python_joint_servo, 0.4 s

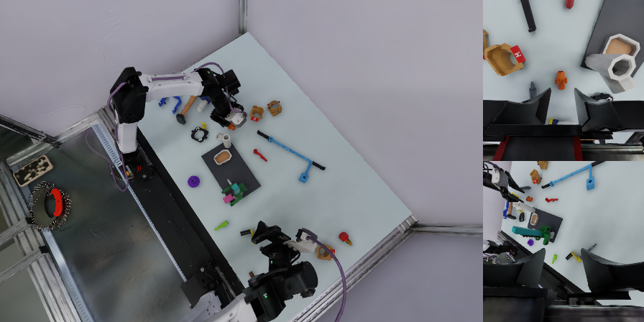R joints -11 66 53 -38 -42 -5, 279 -241 193, 58 57 -58, 36 -82 -45, 79. L joints -8 119 90 -50 26 66, 413 202 60, 12 -47 -88, -97 -23 -1, 51. Camera 217 -169 955, 15 21 -97, 81 -59 0
right.servo_j([-0.188, 1.147, 0.922, -0.656, -0.741, -0.084])
right.gripper.move(0.079)
left.servo_j([-0.142, 2.069, 1.572, -0.879, 0.451, 1.160])
left.gripper.move(0.051)

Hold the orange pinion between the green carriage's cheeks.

right.gripper.move(0.080)
left.servo_j([-0.174, 2.121, 1.539, -0.770, 0.429, 1.096])
left.gripper.move(0.052)
